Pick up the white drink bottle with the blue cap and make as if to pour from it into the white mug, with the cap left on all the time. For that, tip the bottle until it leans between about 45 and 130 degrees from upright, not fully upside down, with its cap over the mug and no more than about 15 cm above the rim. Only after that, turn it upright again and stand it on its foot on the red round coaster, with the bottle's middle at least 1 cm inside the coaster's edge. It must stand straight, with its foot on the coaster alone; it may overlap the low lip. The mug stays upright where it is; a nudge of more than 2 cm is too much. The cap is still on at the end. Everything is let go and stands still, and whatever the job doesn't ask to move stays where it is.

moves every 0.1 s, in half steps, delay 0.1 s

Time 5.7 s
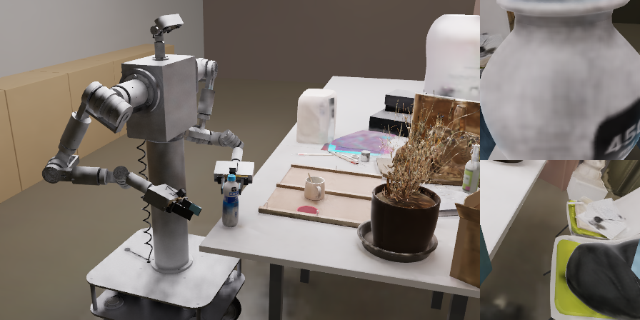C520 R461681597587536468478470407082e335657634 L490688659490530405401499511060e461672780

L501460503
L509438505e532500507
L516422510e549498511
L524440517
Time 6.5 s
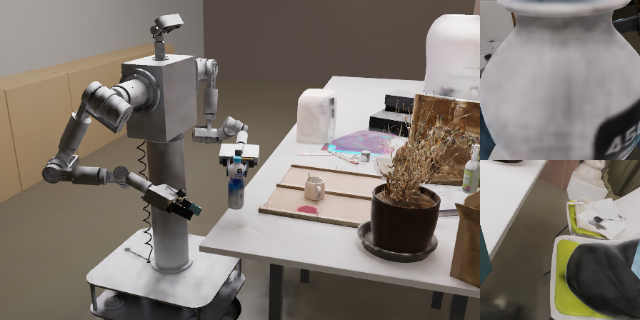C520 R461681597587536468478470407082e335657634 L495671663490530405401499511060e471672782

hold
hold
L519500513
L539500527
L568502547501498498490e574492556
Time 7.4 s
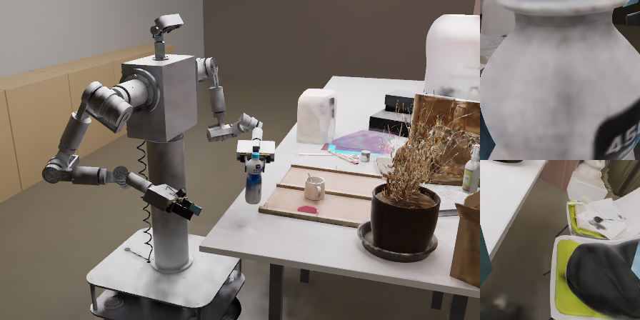C520 R461681597587536468478470407082e335657634 L518672679493530405400499506060e489669798

L603502570501482503490
L598502570500476513490
L598502572499470521490
L592504570497464533490
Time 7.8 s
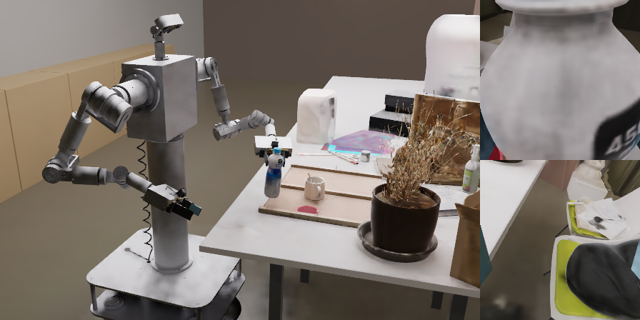C520 R461681597587536468478470407082e335657634 L537672692506530405401492491060e493668807

L587506567494458542490
L572506555490456547490
L561504543487458549490
L550504532485460550490
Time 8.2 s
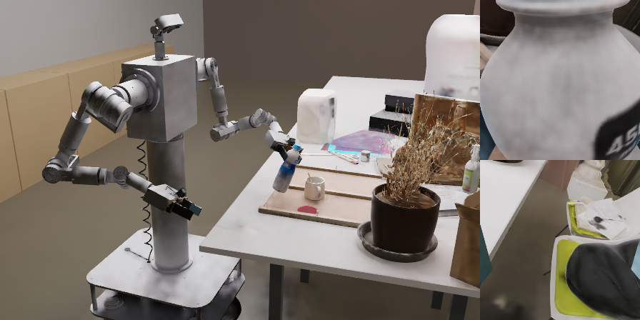C520 R461681597587536468478470407082e335657634 L556673706528530409420455461060e486671806

L546504527483460549490e456512444
L540504518478460550490
L538504513475462548490
L533506509473464548490
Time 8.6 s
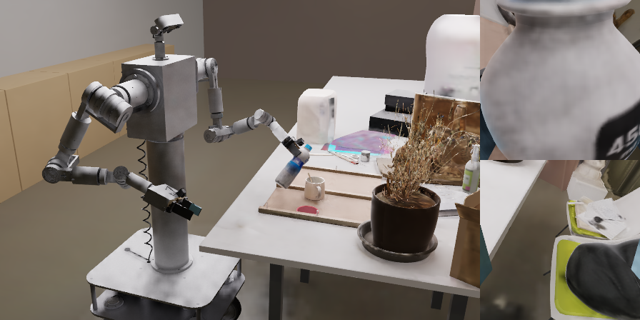C520 R461681597587536468478470407082e335657634 L566673711544530415456424451060e478672795

L532506507472464550490e482496462
L528506504469468551490e492494474
L527508503468472548490
L521508501468476548490
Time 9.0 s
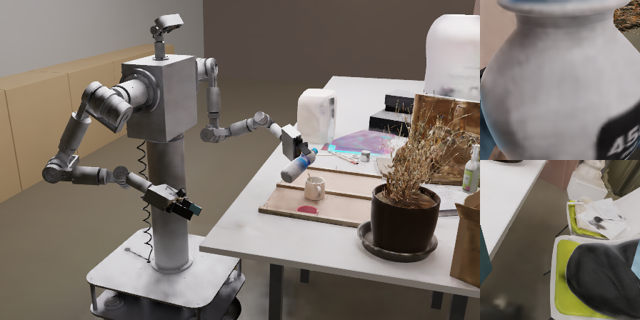C520 R461681597587536468478470407082e335657634 L571675712552530420495408462060e475671787

L515510499466480548490e502494484
L509512499475484536490e506502508
L504518499486490523490
L501510498492496512490
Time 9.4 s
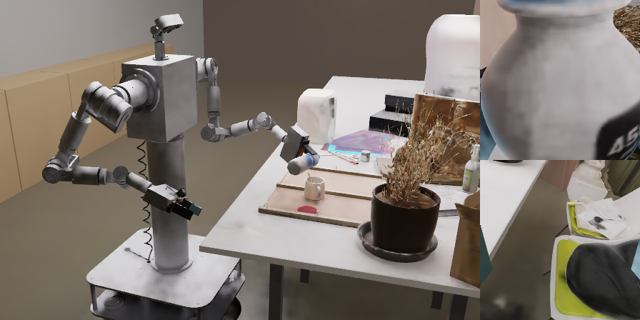C520 R461681597587536468478470407082e335657634 L574678712554530422528406483060e474670783

hold
hold
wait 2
L498488482505502493490
L495476466508504488490
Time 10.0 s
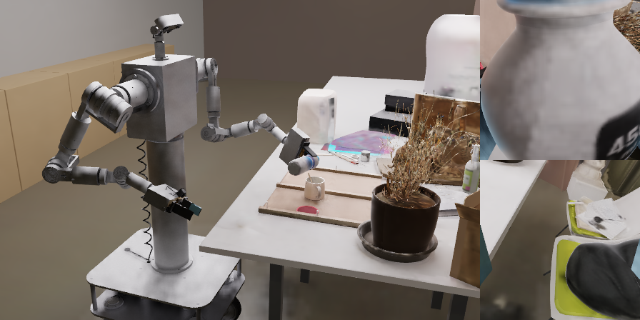C520 R461681597587536468478470407082e335657634 L574679711554531422531406485060e474670783

L493470453519512471490e519500511
L494472449530518456490e532504530
L491486459537520449490
L494488464537520449490
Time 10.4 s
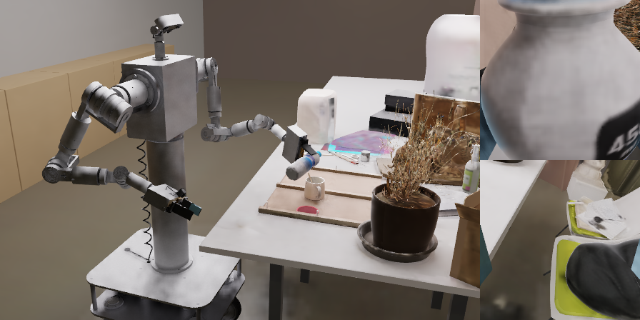C520 R461681597587536468478470407082e335657634 L573673702554530422504406467060e478670784

L496494469537520449490
L497494473536520447490e541498540
L496498475536520447490e544496543
L495502477538520447490
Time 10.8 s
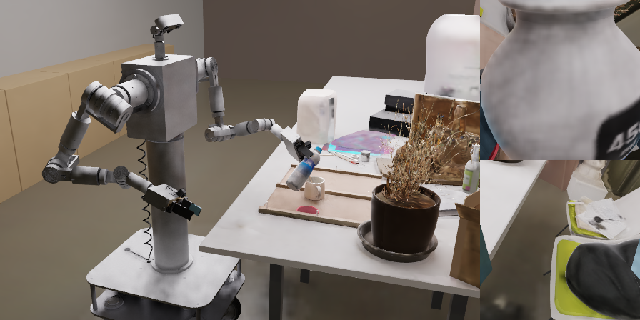C520 R461681597587536468478470407082e335657634 L572671695554530421458429444060e485669790

L497504480537518449490
L497506480537518449490
L497510480538520447490
L498512480538520447490e534486518
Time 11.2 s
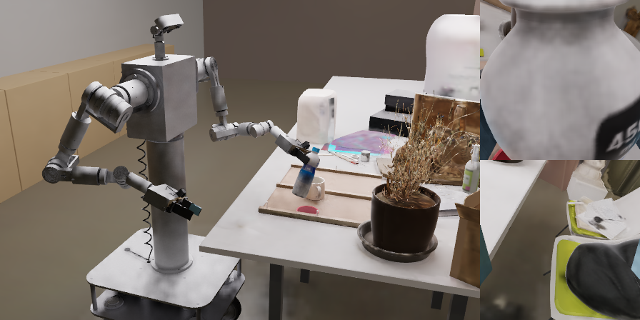C520 R461681597587536468478470407082e335657634 L571672691555530422431463438060e491667794

L498526480530516457490
L497538478525514464490
L496544486515508482490
L498544493
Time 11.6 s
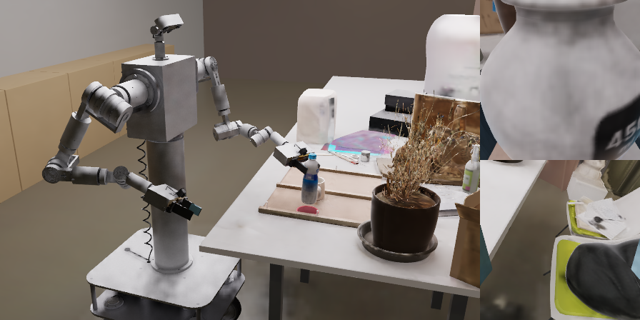C520 R461681597587536468478470407082e335657634 L571679686554530422418500443060e494666795

L499534497
L498524499
L500518500
L500514500
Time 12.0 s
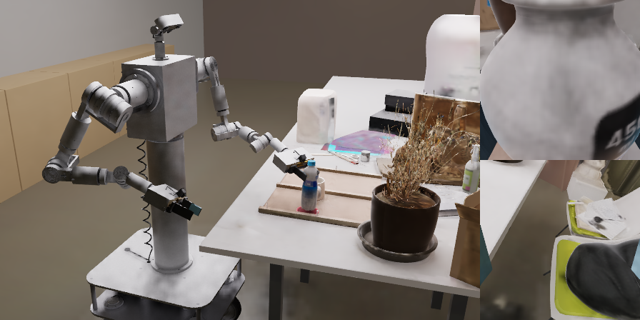C520 R461681597587536468478470407082e335657634 L571684686554530422418500443060e492667793

L500512500
L500512500
L500508500
hold
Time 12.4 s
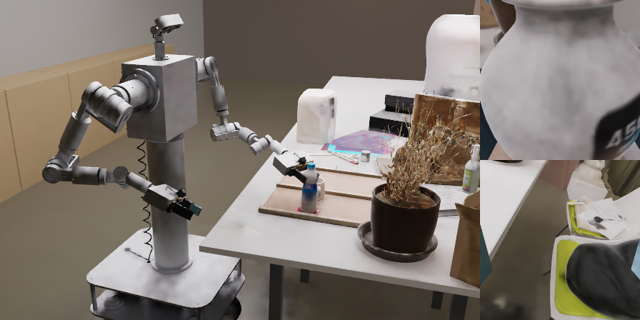C520 R461681597587536468478470407082e335657634 L571687686554530422418500443060e491667793

hold
hold
L500500500500500500523
L500500500500500500523
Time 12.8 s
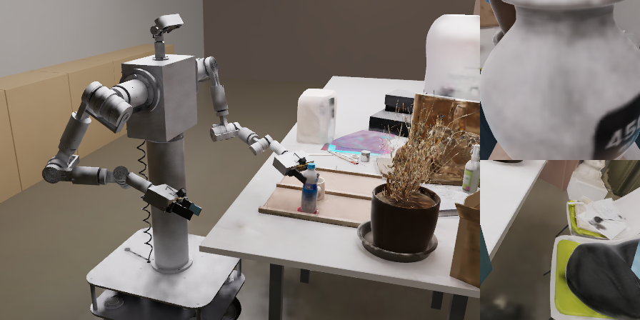C520 R461681597587536468478470407082e335657634 L571687686554530422418500443070e491667792

L500500500500500500512
hold
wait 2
L488494515
L479488531
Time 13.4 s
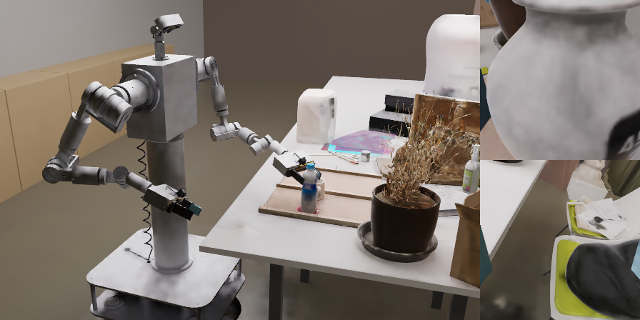C520 R461681597587536468478470407082e335657634 L570687687554530422418500443082e491667794

L464480553
L453470568
L450466571
L450464569
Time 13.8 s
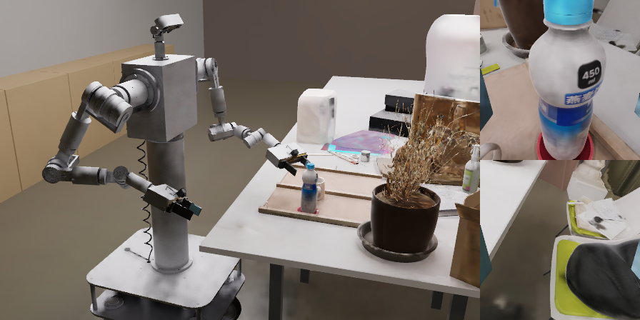C520 R461681597587536468478470407082e335657634 L563681698555530422418500443082e487671806

L462470554
L473478539
L487488519
L496498505
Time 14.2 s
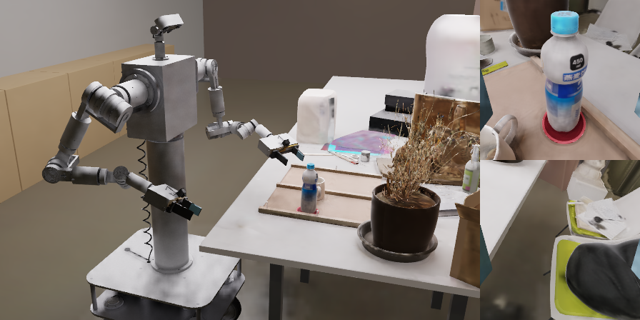C520 R461681597587536468478470407082e335657634 L556675708555530422418500443082e485672817

hold
hold
hold
hold
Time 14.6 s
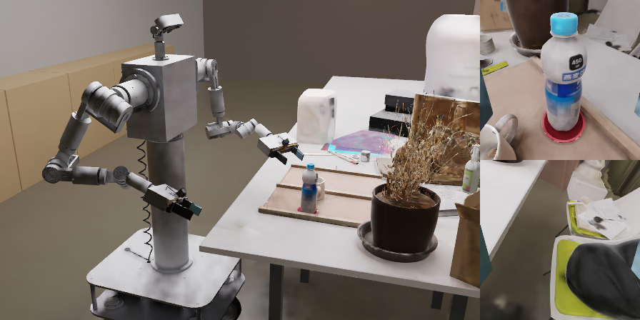C520 R461681597587536468478470407082e335657634 L555674709555530422418500443082e484672817

hold
hold
hold
hold
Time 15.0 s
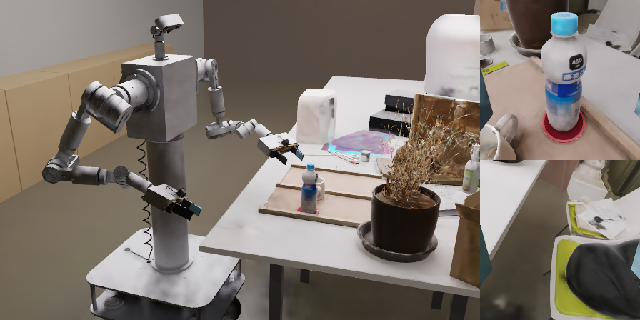C520 R461681597587536468478470407082e335657634 L555674709555530422418500443082e484672818

hold
hold
hold
hold
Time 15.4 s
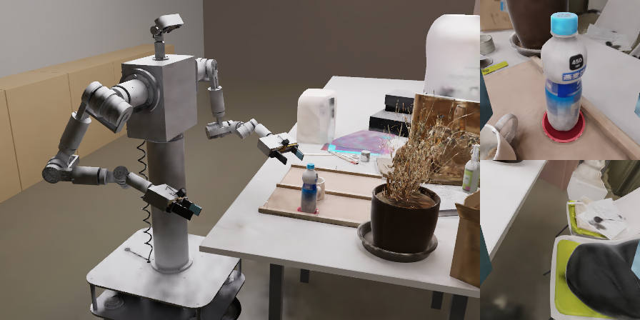C520 R461681597587536468478470407082e335657634 L555674709555530422418500443082e484672818

done
